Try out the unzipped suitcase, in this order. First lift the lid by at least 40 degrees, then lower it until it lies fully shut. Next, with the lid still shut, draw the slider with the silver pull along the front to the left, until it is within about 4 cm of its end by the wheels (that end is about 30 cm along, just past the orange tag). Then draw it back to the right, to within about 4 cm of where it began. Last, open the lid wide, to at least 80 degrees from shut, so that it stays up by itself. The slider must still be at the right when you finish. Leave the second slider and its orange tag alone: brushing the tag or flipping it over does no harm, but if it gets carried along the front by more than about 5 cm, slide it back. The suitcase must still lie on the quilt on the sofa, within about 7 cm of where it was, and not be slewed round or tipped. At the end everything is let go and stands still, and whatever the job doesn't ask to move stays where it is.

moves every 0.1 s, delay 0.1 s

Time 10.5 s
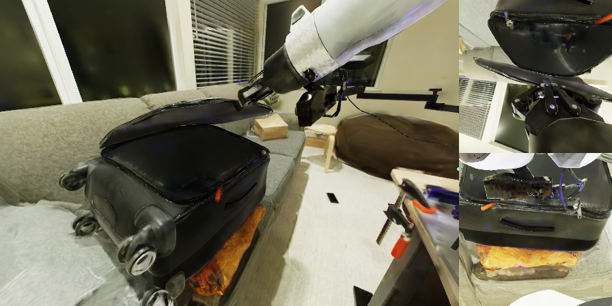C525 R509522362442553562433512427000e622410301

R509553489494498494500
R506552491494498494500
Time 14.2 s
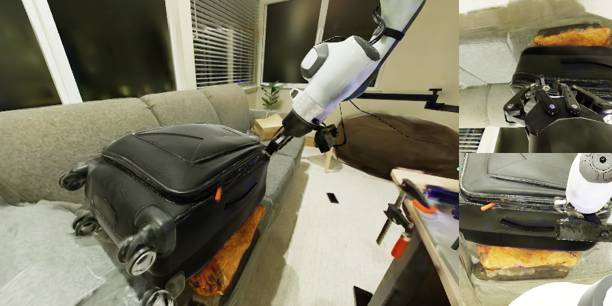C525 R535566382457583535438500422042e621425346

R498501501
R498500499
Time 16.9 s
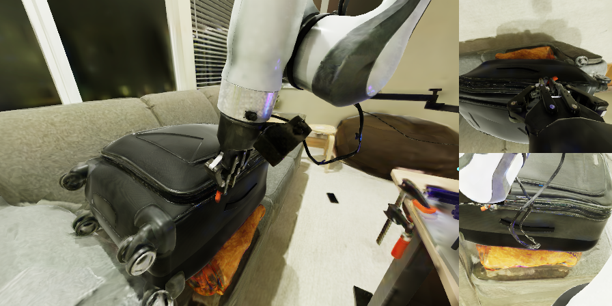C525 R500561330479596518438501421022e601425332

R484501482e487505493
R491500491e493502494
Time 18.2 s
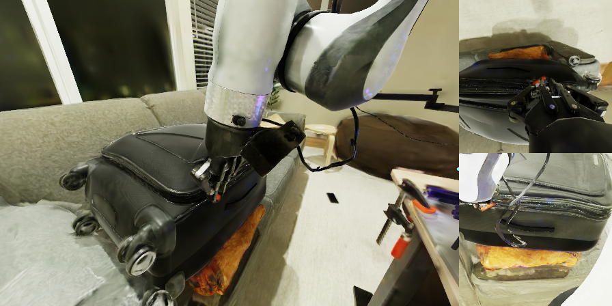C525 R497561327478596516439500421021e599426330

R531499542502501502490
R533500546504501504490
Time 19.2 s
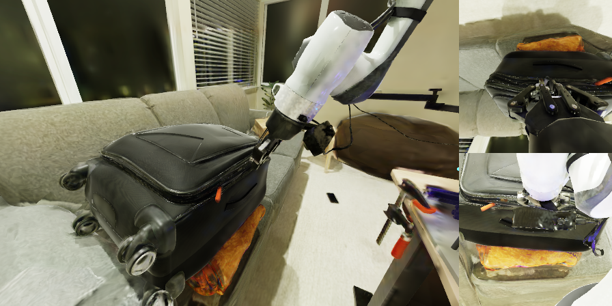C525 R524563363463588529439500421021e611421334

R517505532505501506490
R518506535504501505490
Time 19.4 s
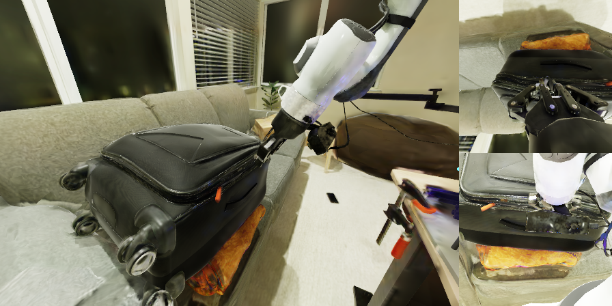C525 R526564367461587530439500421021e612422336

R522507542503500504490
R515505531
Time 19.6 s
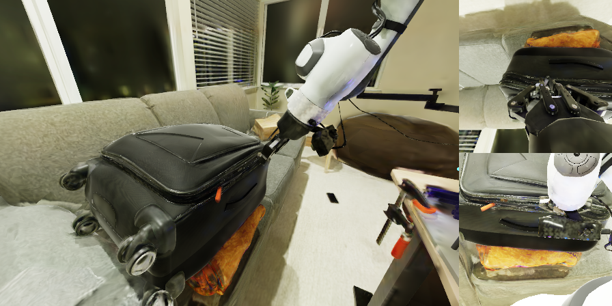C525 R530565374458584533438500421021e615423340

R508503519
R501500506
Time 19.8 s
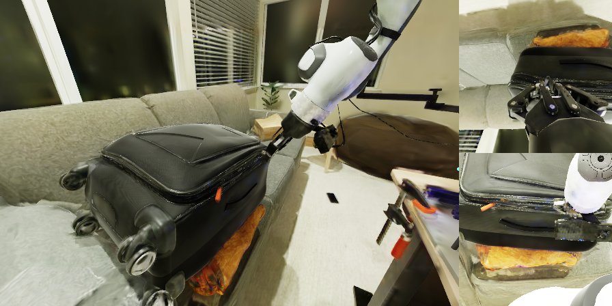C525 R535567382457584533438500421021e618425345

R499499504
R499499502
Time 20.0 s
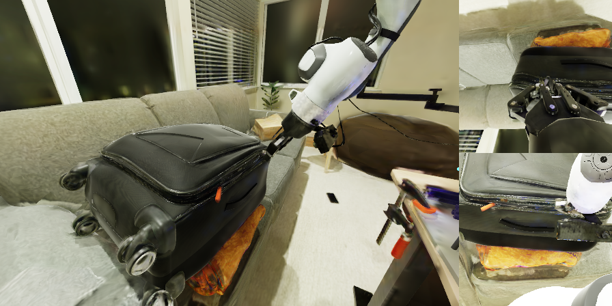C525 R535567382457584533438500421021e618425345

R499499502
R499499502
R499499502
R499499502
R499499502
R499499502
R499499502
R499499501
R499499501500500500516
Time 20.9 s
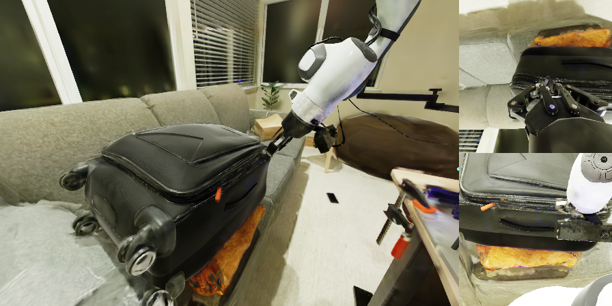C525 R535567383457584534438500421021e618425345

R498499501500500500516
R498499501500500500517
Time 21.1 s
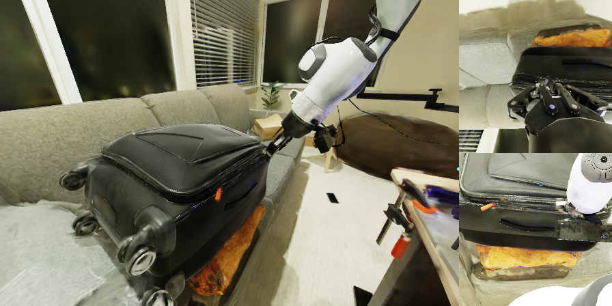C525 R535567383457584534438500421024e618425345

R501501497499500499509
R502503497
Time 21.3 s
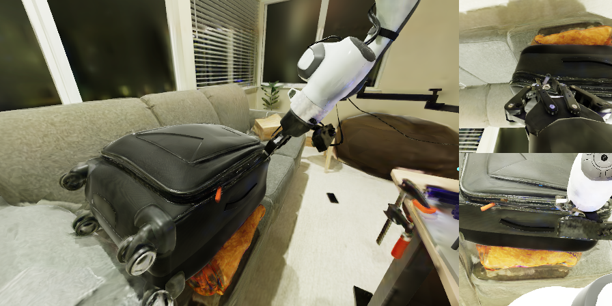C525 R534567383457583534438500421037e618425345

hold
hold
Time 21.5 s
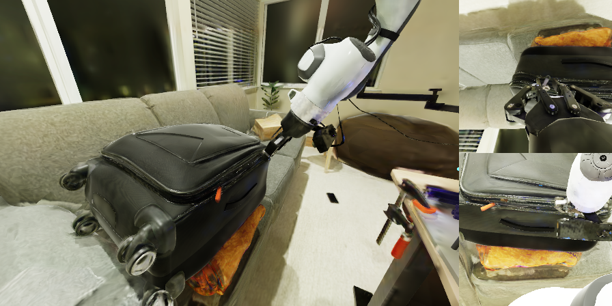C525 R535567383457584534438500421037e618425345

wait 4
R505498498501500501500
R509495495
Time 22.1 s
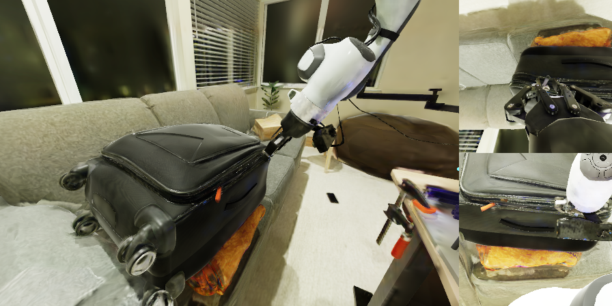C525 R535567383457584534438500421037e618425345

R511492485504500502500
R508490476505500503500
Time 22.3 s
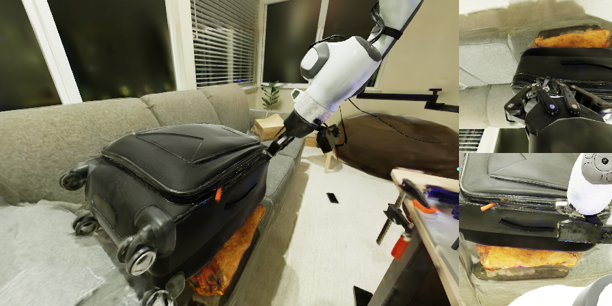C525 R537566381457583534438501421037e620424344

R491492463507500504500
R477493459508500505500e495492483
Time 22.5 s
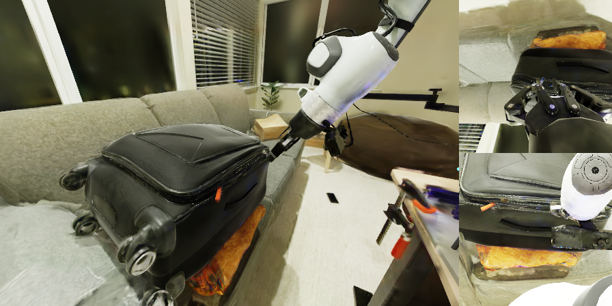C525 R538565377455582537439502421037e621421340

R466495458508500505500e489497489
R468497461508500504500
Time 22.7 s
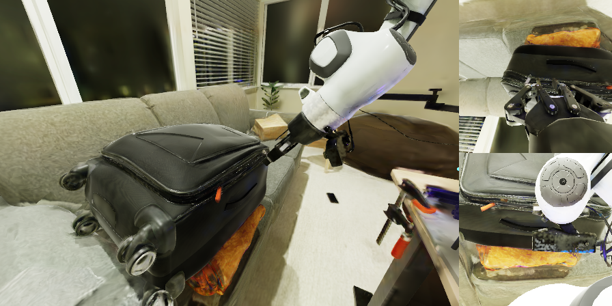C525 R531563366452577542439505421037e618419336

R473499470507500503500
R477499474506500503500
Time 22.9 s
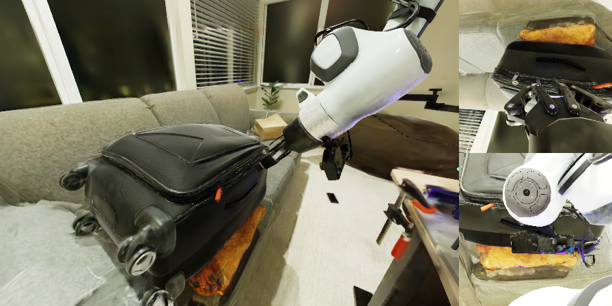C525 R524562359449573546439507421037e616419334

R487500485504501502500
R491499491
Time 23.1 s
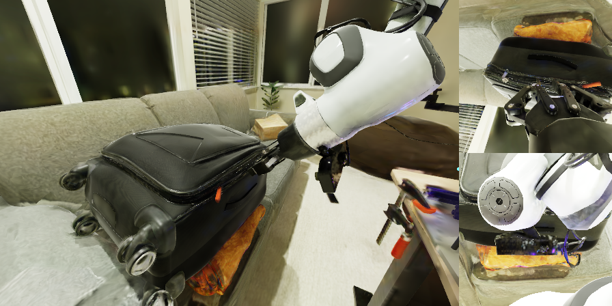C525 R520562354448570549439509421037e613420333

R495499496
R498500499
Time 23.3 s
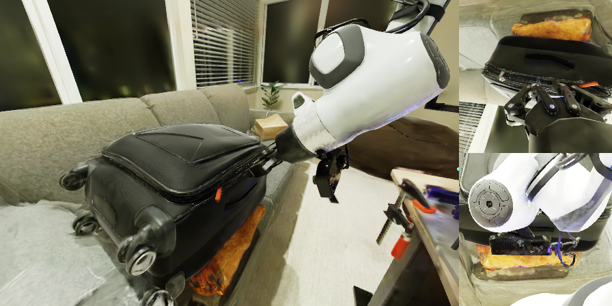C525 R519562352448570550438510422037e612420333

hold
hold
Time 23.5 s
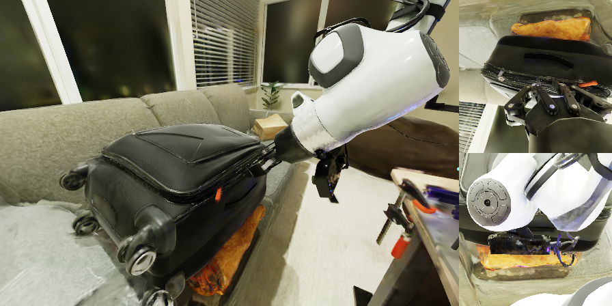C525 R518562352448570550438510422037e612420333

hold
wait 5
R498501501500500501463
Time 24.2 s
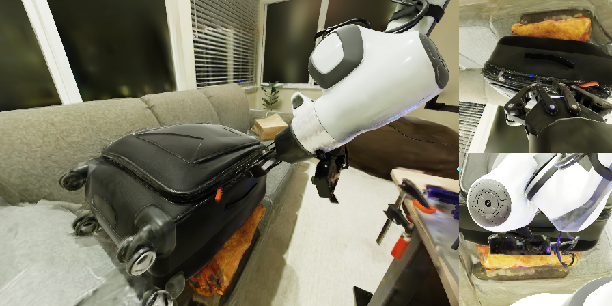C525 R518562352448570550438510422037e612421333

R496503502500500501463
R495503503500500500465
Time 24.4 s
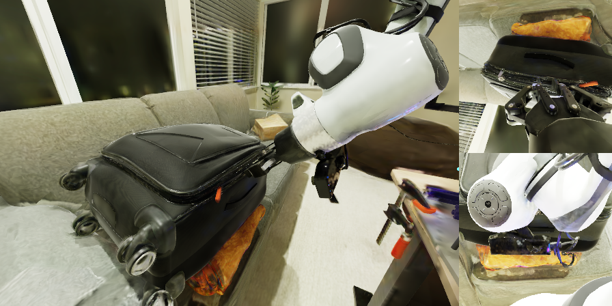C525 R518562352448569550438510422030e612421334

R494502504500500500476
R494500504500500500485
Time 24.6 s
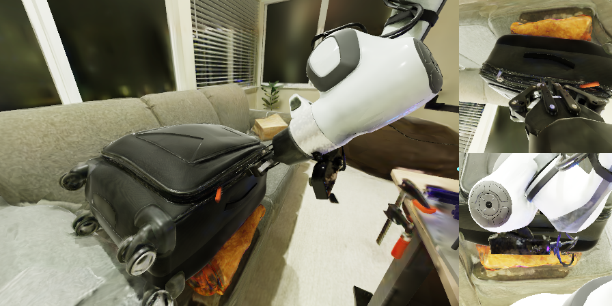C525 R517562353448569550438509422010e611422335

R494500502500500500495
R495500502
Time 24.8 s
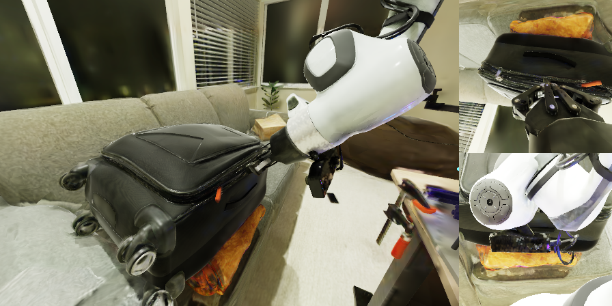C525 R516562354447569550438509422001e611422336

R496500502
R497501503
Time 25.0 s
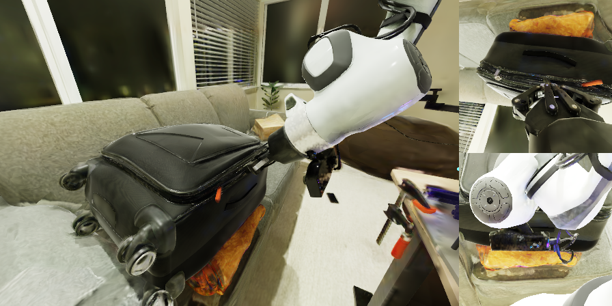C525 R515562354447569550438509422001e611423336

R496501502
R500500500
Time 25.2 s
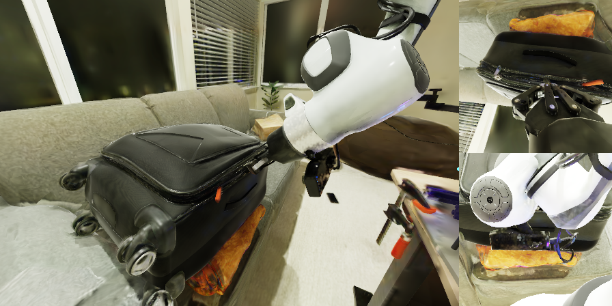C525 R515562354447569550438509422001e611423337

hold
R501499500
